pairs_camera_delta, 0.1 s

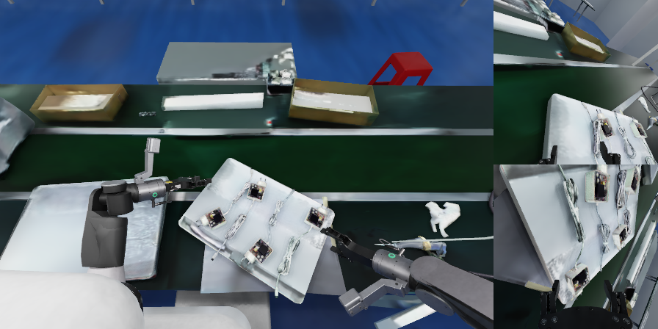R 251 229 637, -49 -6 87, -49 -81 -33, 70. L -157 53 742, 73 -12 67, 68 9 -73, 70. Camera 793, 1 -52 -85

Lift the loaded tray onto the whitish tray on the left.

R: position x=+5 y=+3 z=-2 rotation rx=+0.3 ry=+0.4 rz=+0.0 | L: position x=+0 y=-4 z=+3 rotation rx=-0.9 ry=+0.0 rz=-1.7 grip=+1
